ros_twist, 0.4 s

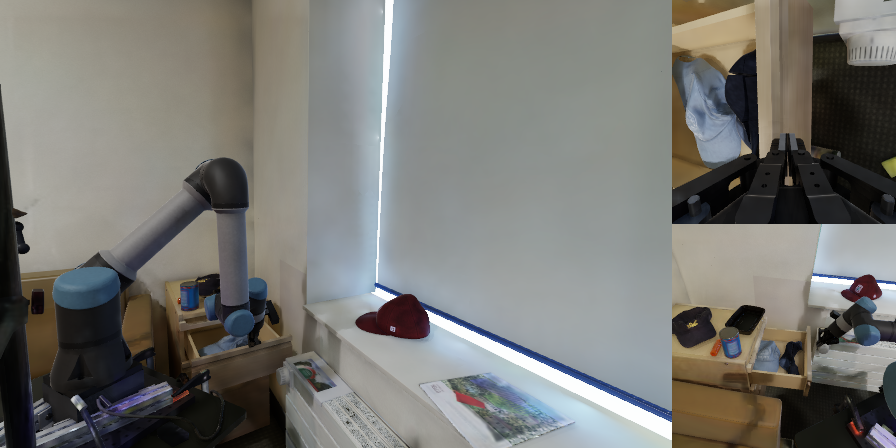R 515 -15 -33, 32 35 -88, -45 -76 -47, 1. Camera -388 -806 554, 89 44 -12, 45 -89 2

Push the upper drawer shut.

twist: {linear: {x: 0.033, y: 0.056, z: -0.067}, angular: {x: 0.00, y: 0.00, z: 0.00}}
gripper: {position: 0.000}
